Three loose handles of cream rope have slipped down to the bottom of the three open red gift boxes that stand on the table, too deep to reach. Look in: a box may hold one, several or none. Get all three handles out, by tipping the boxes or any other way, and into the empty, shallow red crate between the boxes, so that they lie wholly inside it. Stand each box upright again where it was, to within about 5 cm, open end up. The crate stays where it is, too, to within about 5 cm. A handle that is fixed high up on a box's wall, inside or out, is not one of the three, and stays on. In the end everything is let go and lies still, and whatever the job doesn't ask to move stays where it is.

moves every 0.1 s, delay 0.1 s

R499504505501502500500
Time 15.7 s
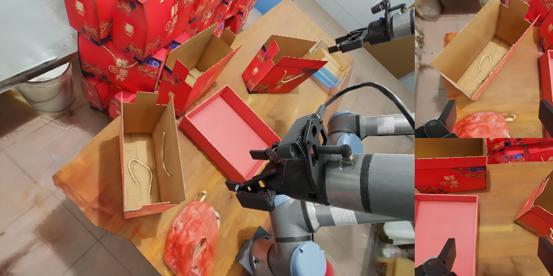C557 R657592410463587531564500577088 L552594281464588530565500576087

R499508511501503501500
R497519525503508502491
R496528536505511503491
R494540550507515504482
R494545557508517505490
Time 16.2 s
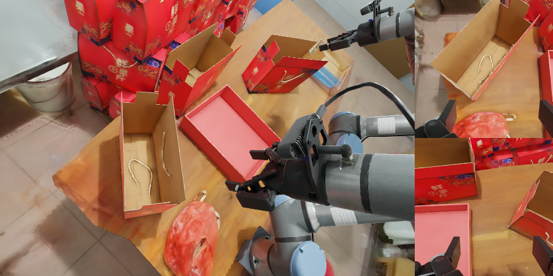C557 R656600420464585539572499570079 L552594281464588530565500576087

R495550562509519505481
R496550562509519506490
R498551562509519506480
R499551561509519506489
R500547553508517505483
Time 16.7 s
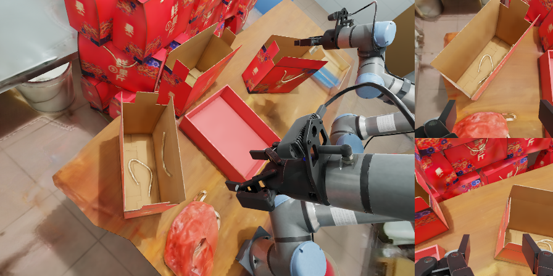C557 R654621447471575560589498546054 L552594281464588530565500576087

R501541546507515505492
R502528531505510503490
R501519521504507502500
R500508509502503501500
R500504504
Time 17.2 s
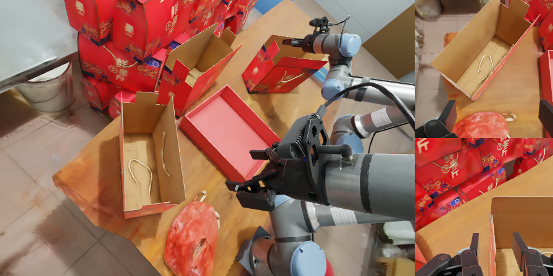C557 R654636463479567571596500529039 L552594281464588530565500576087

hold
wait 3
R499505503
R499511505
R498523510500499500500
R497531512
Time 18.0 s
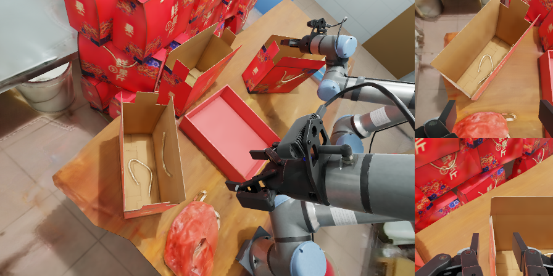C557 R654639465479567572596500528039 L552594281464588530565500576087

R497535512
R498532508
R499525505
R499520503
R499511502500499499461
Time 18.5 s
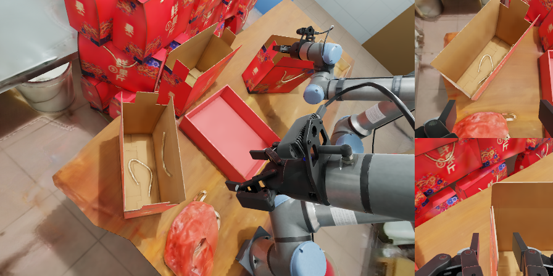C557 R653652469478567571596500529039 L552594281464588530565500576087

R500505500500499499461
R500500500500499500462
R500500500499500500478
R500500500500500500494
hold
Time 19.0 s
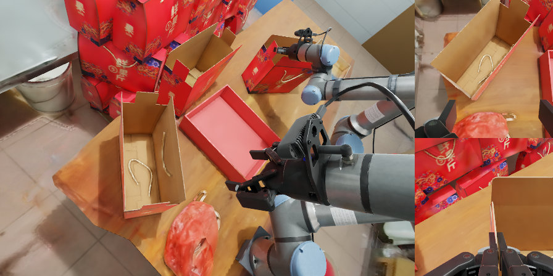C557 R653654469478567571596500530003 L552594281464588530565500576087

hold
hold
hold
R499495500
R499489500
R500475500
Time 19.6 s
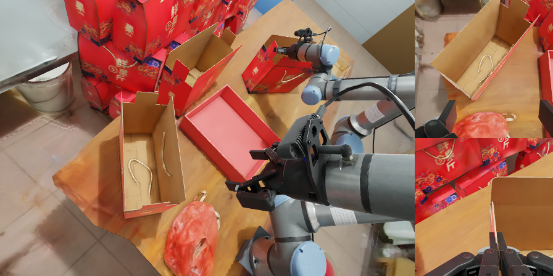C557 R653653469478567571596499530003 L552594281464588530565500576087

R500465500
R499467500
R499476501
R500489501
R500494501
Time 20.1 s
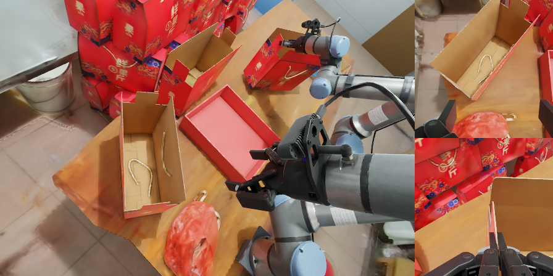C557 R653642469478567571596499530003 L552594281464588530565500576087

hold
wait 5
R501493497499500503497
R502487494498499505497
R504470485496498511497
R506458480495497515497
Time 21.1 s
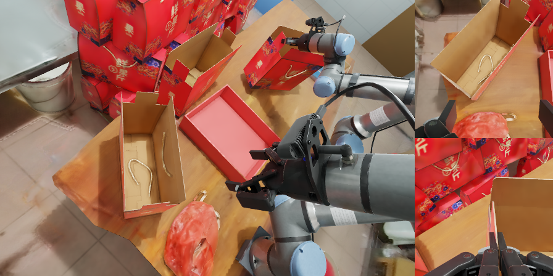C557 R653637468474567569595506531003 L552594281464588530565500576087

R508442471492496522497
R509438468491495526497
R509435465489495528497
R508439466489496528497
R506443468487497527497
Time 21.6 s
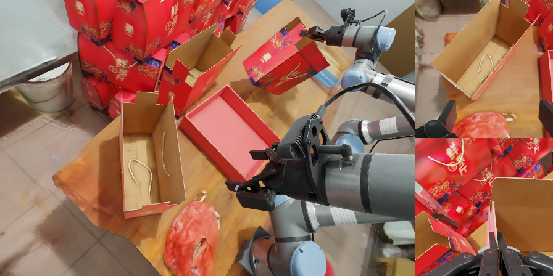C557 R657613455447561559585541533003 L552594281464588530565500576087

R504445470487497528497
R500450473487497527497
R498453475487498528497
R493463477487498527497
R491469479486498527497
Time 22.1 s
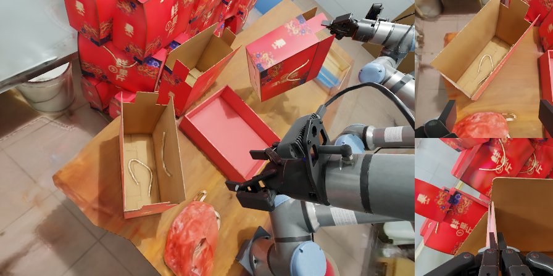C557 R658590442422542546557579524003 L552594281464588530565500576087

R486486479485497526497
R485496480483497525497
R483512479482496523497
R483518480482496521497
R483527480483496519497
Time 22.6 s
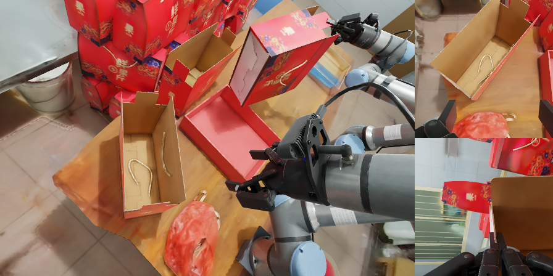C557 R652585433408518535520598504003 L552594281464588530565500576087

R483529481484496518497
R484533483484496517497
R485534485484496516497
R487535488484496515497
R489535490484497515497
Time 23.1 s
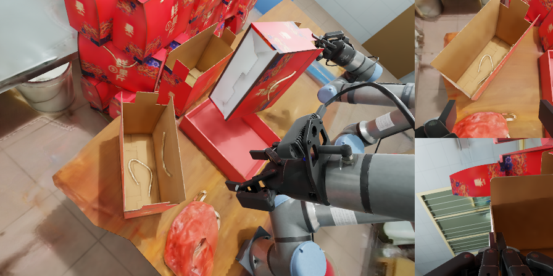C557 R645598425404498527493598480003 L552594281464588530565500576087

R491536494483497516497
R493537496482498516497
R496540502482498517497
R499542505482498517497
R505546512481499519497
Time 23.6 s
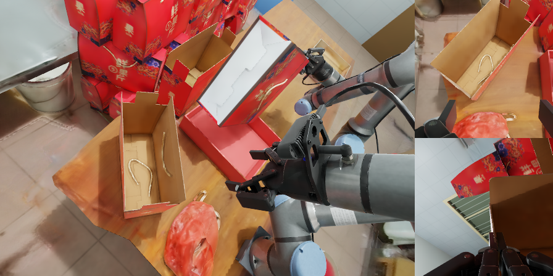C557 R642614423406480527470584455003 L552594281464588530565500576087

R509548515479499520497
R511545517480499519497
R510541515482499516497
R508529511488499511497
R506520507492500507497
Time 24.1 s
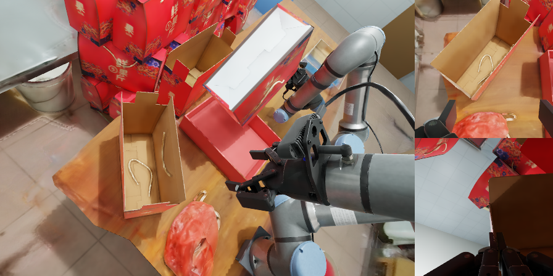C557 R646633429414463534450556434003 L552594281464588530565500576087

R502509503497500503497
R500505501
R499501500
hold
R501497499
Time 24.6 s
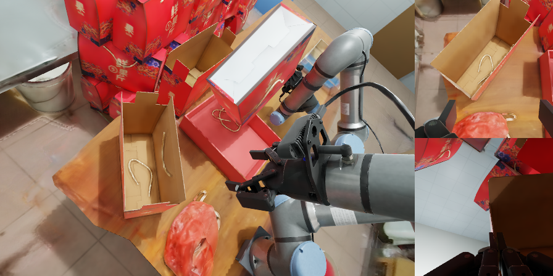C557 R647637431415460535448551432003 L552594281464588530565500576087

R502492498500500501497
R506479495502501503497
R509468493503501504497
R510461490504500505497
R508461491504500504497
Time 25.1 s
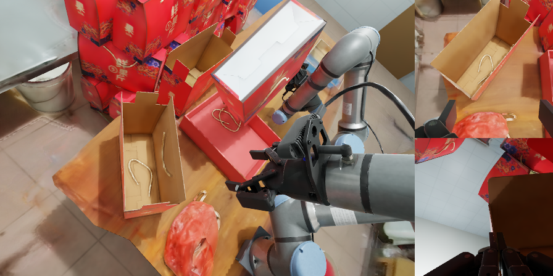C557 R649629429417457535445551433003 L552594281464588530565500576087

R505471494503499503497
R503480496502500502497
R501492498
R501496499
hold
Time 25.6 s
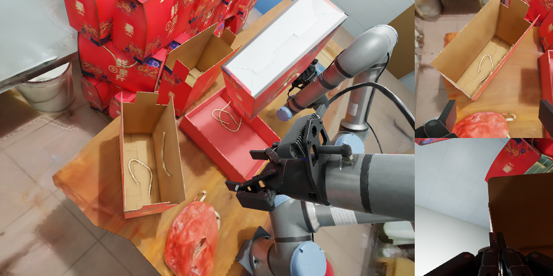C557 R651619427419452533443551435003 L552594281464588530565500576087

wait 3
R500495499502500498497
R500490499503501496497
R501476498508503490497
R502467497510504486497
R504458495514505481497
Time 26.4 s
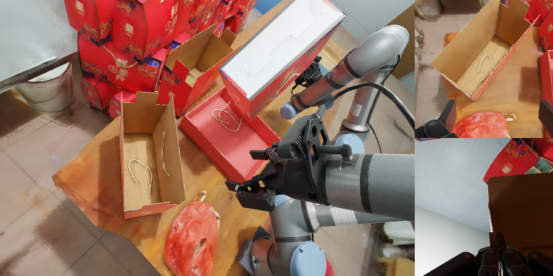C557 R651612426415458532448562441003 L552594281464588530565500576087

R504457495515505480497
R505459496516505480497
R505464497515505481497
R506470500515504481497
R506473501515504480497
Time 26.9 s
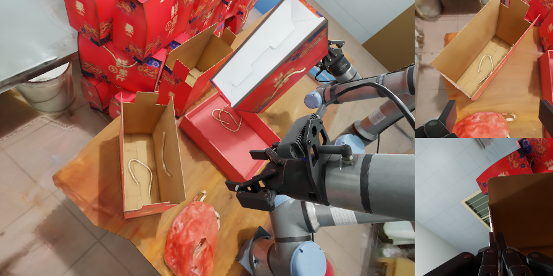C557 R653596425408477531465584459003 L552594281464588530565500576087

R506476506515504480497
R505478507515505481497
R505481511516504480497
R505483512516504479497
R506486515517504478497
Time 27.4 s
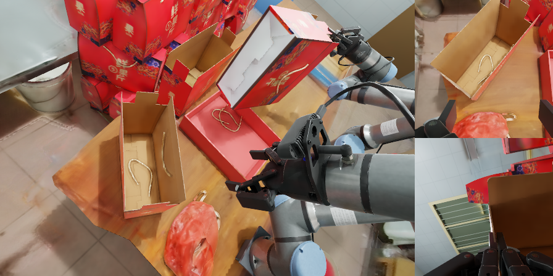C557 R655586428406499535493598482003 L552594281464588530565500576087

R507489517517504477497
R508495519517503476497
R508499520516503475497
R507508520515502474497
R505515520515501473497
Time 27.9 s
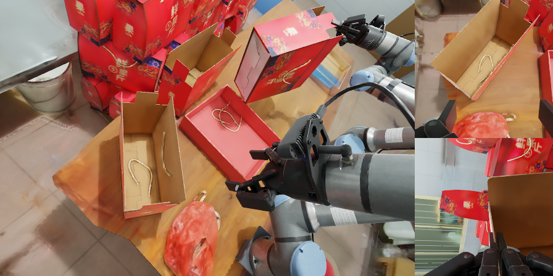C557 R659584436413524543530595507003 L552594281464588530565500576087

R504525520514500472497
R502532521514500472497
R500539524513501472497
R497543526513501473497
R494548529513501472497
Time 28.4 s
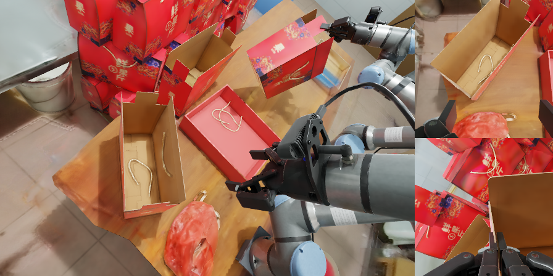C557 R660597445430549552567570525003 L552594281464588530565500576087

R492551530512501472497
R490556531511502471497
R489559532511503471497
R488562532511503471497
R488564532510503471497
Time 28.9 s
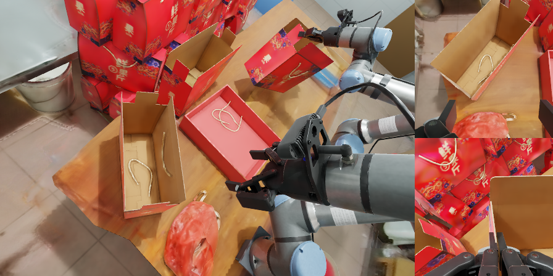C557 R657621459458564564591529531003 L552594281464588530565500576087

R490564526507503476497
R492562521506503480497
R495550512503501489497
R497540506502500494497
R500527501
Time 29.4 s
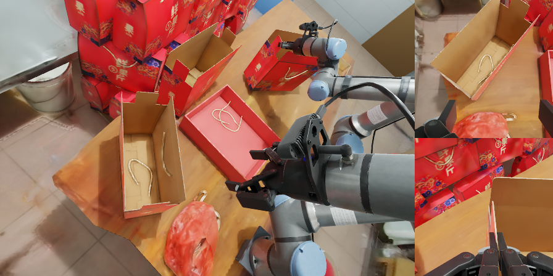C557 R653647469481567572596497529003 L552594281464588530565500576087

R500521500
R500511500
R500505500
hold
hold
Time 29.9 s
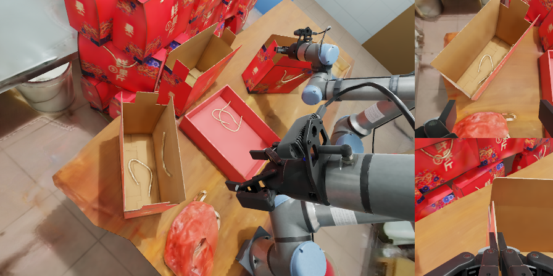C557 R653653469481567572596496529003 L552594281464588530565500576087

R500501500500500500537
R500501500500500500537
R500501500500500500536
R500500500500500499524
R500493500500500500511
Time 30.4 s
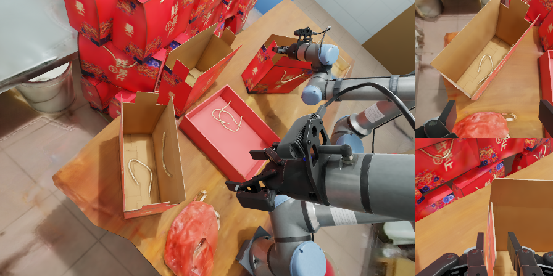C557 R653653469481567572596496529034 L552594281464588530565500576087

R500486500
R499466500
R499452501
R499441501500500500540
R499442500500500500540
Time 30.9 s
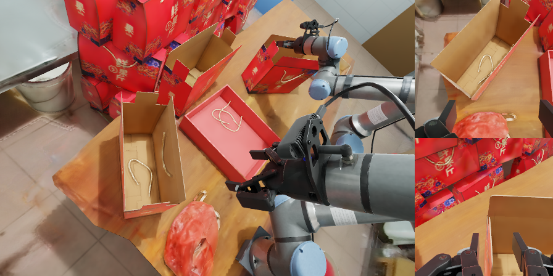C557 R653641469481567572596496529040 L552594281464588530565500576087

R500456500500500500540
R500469500500500501535
R500486500500500501522
R500492500500500501509
hold
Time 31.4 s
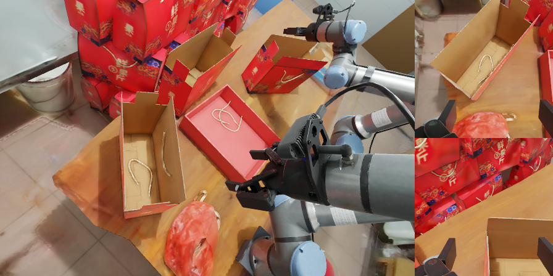C557 R653626469481567572595496529087 L552594281464588530565500576087

hold
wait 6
L497502505500498500500
L493505510500497500500
L484512525500492500493
L477517534500489501493
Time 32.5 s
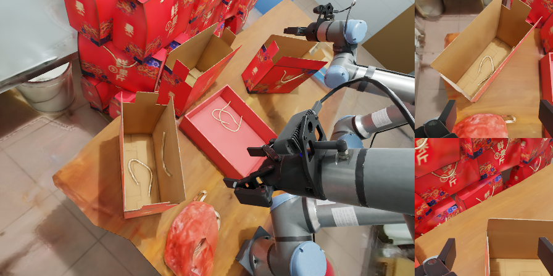C557 R653626469481567572596496529088 L550595283463588529562500578087

L471522547500485502486
L468525551500483502493
L467529558500481503486
L467531560500480504493
L468532562500480506486
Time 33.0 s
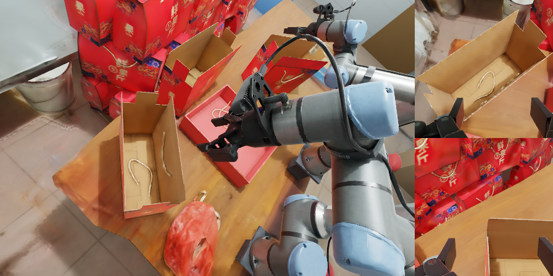C557 R653626469481567572596496529088 L537605305454587519541502591070

L468533563501479507493
L469535563501479508486
L470536563501479509493
L471538562501479509486
L472539562502479510493
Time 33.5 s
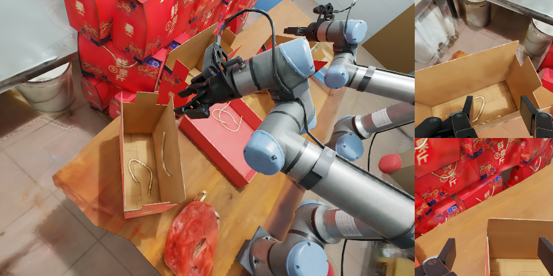C557 R653626469481567572596496529088 L523621334440580502509504600053

L476536555502482510488
L480532548502484510495
L486522532501489507493
L491515522501493504500
L496506509501497502500
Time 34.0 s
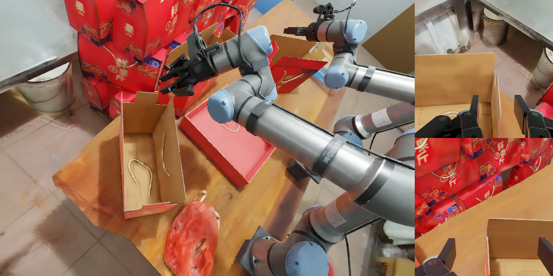C557 R653626469481567572596496529088 L513635355431571488483501599040

L499503504
hold
hold
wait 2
L498506499
L495511499
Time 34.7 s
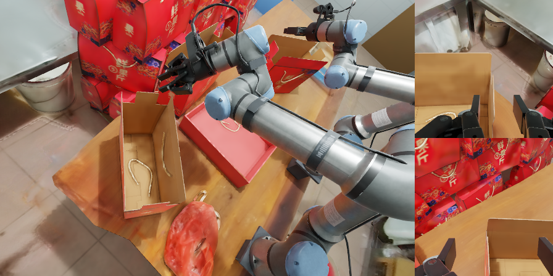C557 R653626469481567572596496529088 L513636356430571487482500598039

L491524497499501500500
L488532497
L489535496
L490532498
L494525498
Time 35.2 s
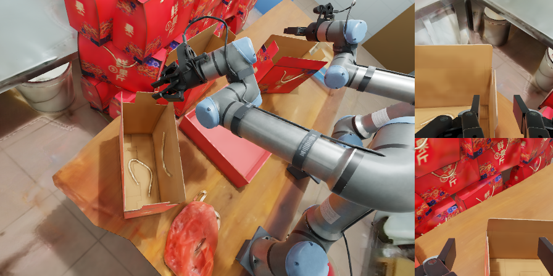C557 R653626469481567572596496529088 L509647355430570487482500598039

L496521499
L499511499500500499461
L499506500500500499461
L499501500500500500461
L499499500501500500478
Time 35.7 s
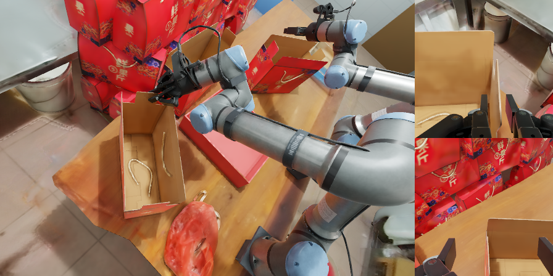C557 R653626469481567572596496529088 L508654355431571487482500598014

L499500499500500500494
hold
hold
hold
hold
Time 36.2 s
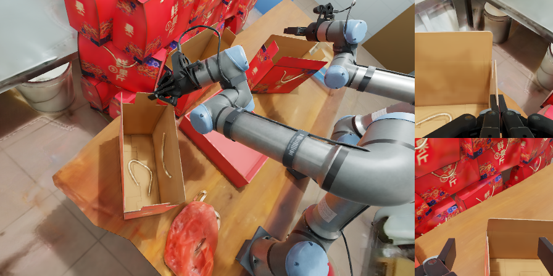C557 R653626469481567572596496529088 L507654355431571487482500598002

hold
L500494500
L500489500
L500476500
L500466501
L500467501
L500476500
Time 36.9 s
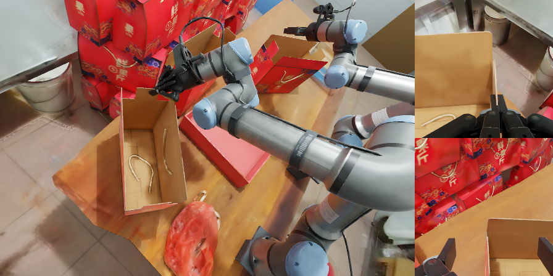C557 R653626469481567572596496529088 L507644355431571487482501598002

L500488500
L500494500
L500498500
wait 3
L504493497502501501498
L508489494504501501498
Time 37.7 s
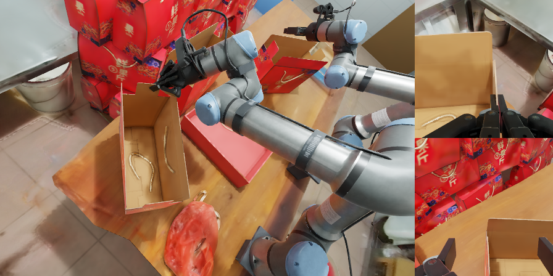C557 R653626469481567572596496529088 L507641355431571488483500598002

L518475486508502502498
L525465481511502502498
L535450473515503503498
L540445469518504504498
L544442465520504504498
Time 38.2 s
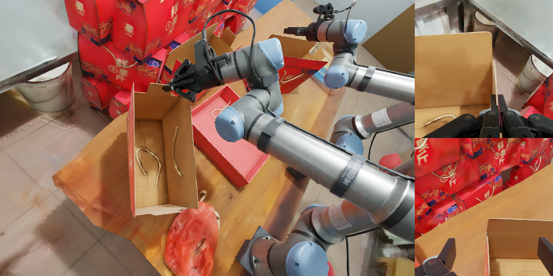C557 R653626469481567572596496529088 L519624346428569504487481597002

L545442465521504504498
L547443466522504503497
L549445467523505503497
L553447469525506502497
L555448471526506501497
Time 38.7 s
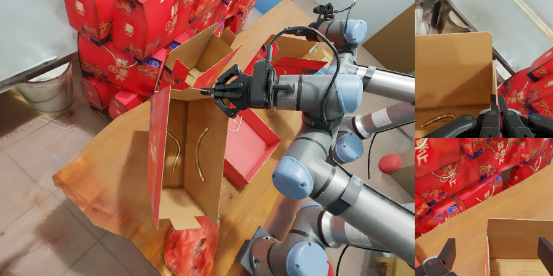C557 R653626469481567572596496529088 L539601332426560529495452587002

L557454479528507499497
L557461485528507497497
L553474497529508495497
L548482505528509494497
L537496517528510493497
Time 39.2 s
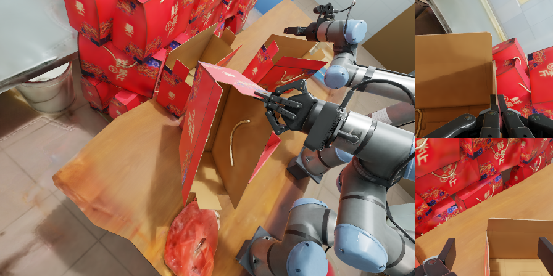C557 R653626469481567572596496529088 L563583324432543560500419559002

L530503522527511492497
L518513526526511491498
L512515527524511490498
L504519525522510490497
L502520523520510490498
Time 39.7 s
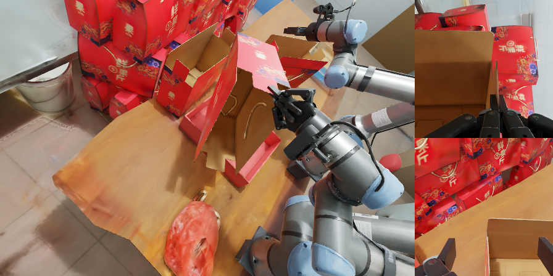C557 R653626469481567572596496529088 L574585335449521583495402522002

L498521519517509491498
L497521518516509491497
L495521515514509491497
L495522514514509490497
L494522512513509490498
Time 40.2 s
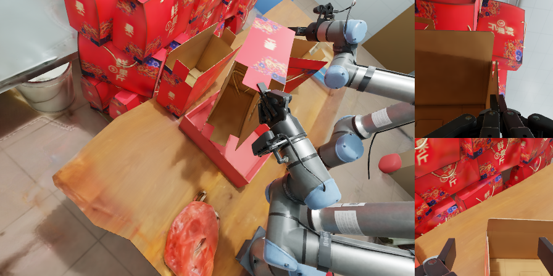C557 R653626469481567572596496529088 L573594343463503593483402497002

L493523512514509490497
L491526511513509490497
L491528510513510489498
L489531509513510488498
L488533509514510488498
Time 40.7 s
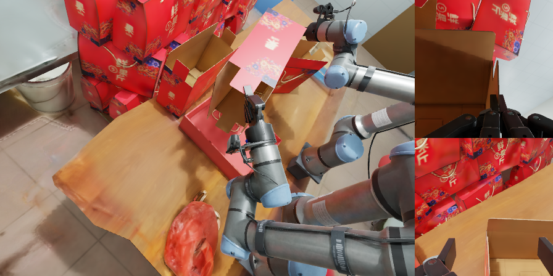C557 R653626469481567572596496529088 L570605348477488596466408480002

L486537508513510488498
L486539508513511487498
L483543507513512486498
L481545507513512485498
L478547506513512485498
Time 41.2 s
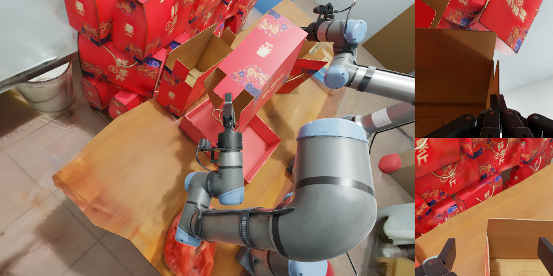C557 R653626469481567572596496529088 L563622351489471595445422470002

L477548505512512484498
L476548504511512483498
L478546503510512483498
L484534502507509488498
L490523501505506492498
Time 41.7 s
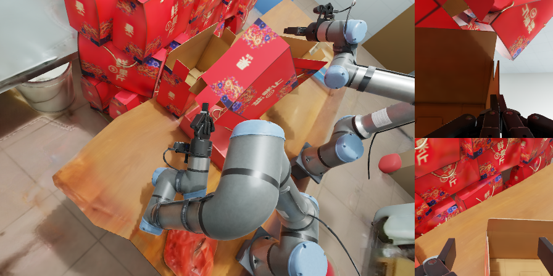C557 R653626469481567572596496529088 L553643353497456590423444470002

L496510500502503496498
L498505500
hold
hold
L501495499
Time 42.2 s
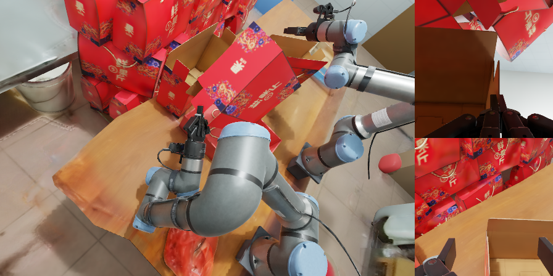C557 R653626469481567572596496529088 L551647353498454589419449471002

L502490497500499500498
L504475491500496500498
L505465487501494500498
L510453477500489500498
L515450470500485500498
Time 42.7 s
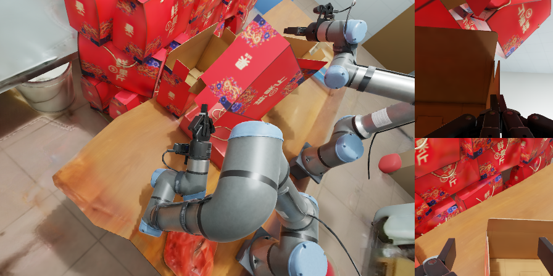C557 R653626469481567572596496529088 L553638350493453588420449467002

L518453468499483500498
L517460472500485500498
L512473481500490500498
L508481487501494500498
L503492495
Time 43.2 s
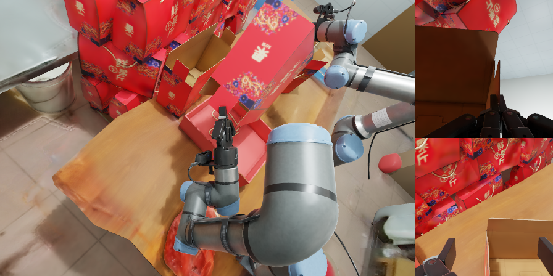C557 R653626469481567572596496529088 L559620338475454585429449451002

L501496498
hold
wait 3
L501495501498499501498
L503491502496497503498
L508479504491494508498
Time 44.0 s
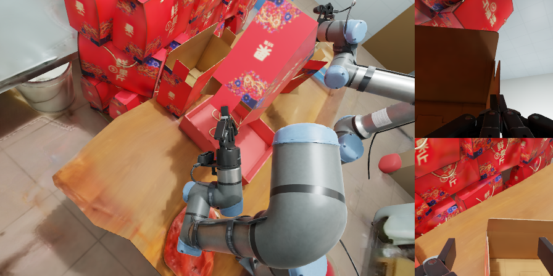C557 R653626469481567572596496529088 L560617337473455585431447450002

L510470506488492511498
L514461507484491514497
L515460507483490515497
L517463505482491515497
L516466504482491513497
